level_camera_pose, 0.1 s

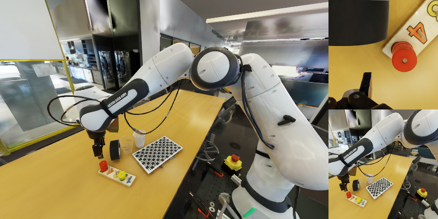R -314 462 439, -2 100 3, 34 3 -94, 84. Camera 609, 1 43 90, 100 -3 0
R422616360498600503534503406084

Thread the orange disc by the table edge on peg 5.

R426614357500600500533500406083
